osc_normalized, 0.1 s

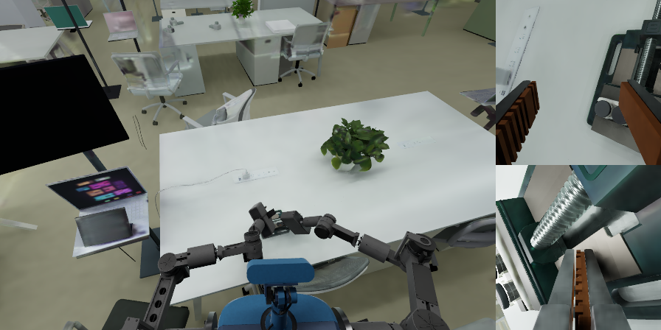R 515 -100 40, 32 63 -71, -32 -63 -71, 0. L 522 -30 158, 70 -30 -65, -69 -48 -53, 43. Camera -41 78 1137, 67 -2 -75, -3 -100 0

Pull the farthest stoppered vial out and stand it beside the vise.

[0.000, 0.000, 0.000, 0.000, 0.000, 0.000, 1.00, 0.030, 0.007, -0.062, -0.099, 0.095, 0.143, -0.24]
